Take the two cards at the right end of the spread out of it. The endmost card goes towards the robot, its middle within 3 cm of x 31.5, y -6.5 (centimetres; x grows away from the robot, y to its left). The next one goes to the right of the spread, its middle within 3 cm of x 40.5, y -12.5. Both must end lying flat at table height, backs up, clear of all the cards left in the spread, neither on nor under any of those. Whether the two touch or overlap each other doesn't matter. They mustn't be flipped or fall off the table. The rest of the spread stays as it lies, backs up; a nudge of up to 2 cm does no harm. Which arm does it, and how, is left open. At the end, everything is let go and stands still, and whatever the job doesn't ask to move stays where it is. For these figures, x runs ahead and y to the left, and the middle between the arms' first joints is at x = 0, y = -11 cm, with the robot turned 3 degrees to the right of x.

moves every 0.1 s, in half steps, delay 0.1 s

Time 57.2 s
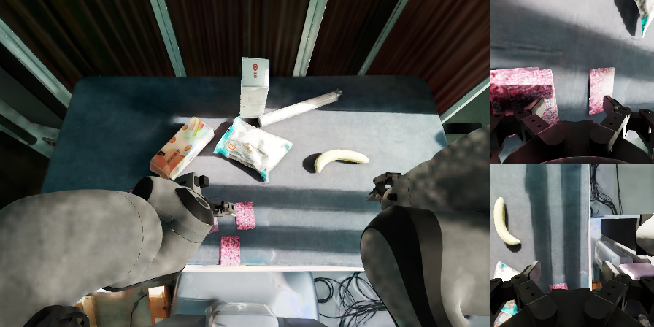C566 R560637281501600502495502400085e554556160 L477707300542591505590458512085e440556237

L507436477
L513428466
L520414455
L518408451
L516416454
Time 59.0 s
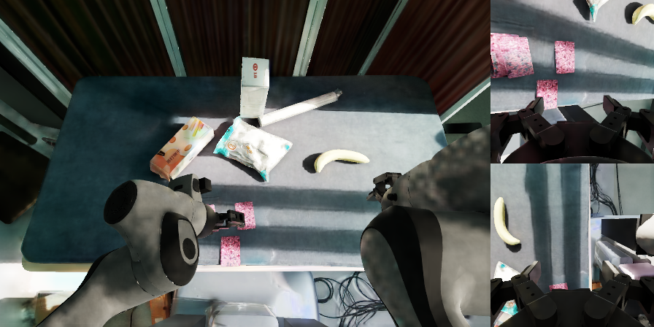C566 R560637281501600502495502400085e554556160 L484675285542591505590458512085e436548193

hold
hold
hold
hold
hold
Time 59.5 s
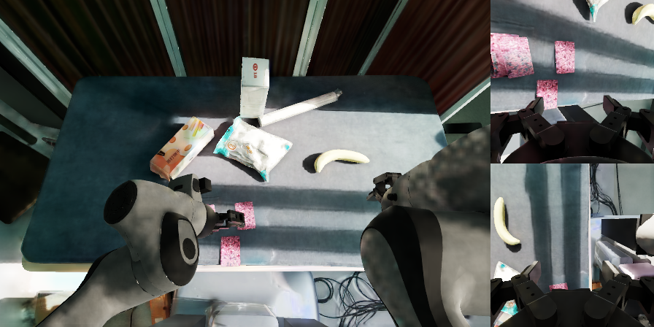C566 R560637281501600502495502400085e554556160 L484675285542591505590458512085e436548193

hold
hold
hold
hold
hold
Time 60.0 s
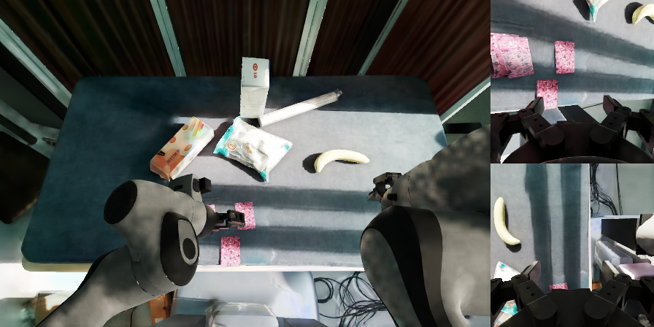C566 R560637281501600502495502400085e554556160 L484675285542591505590458512085e436548193

done
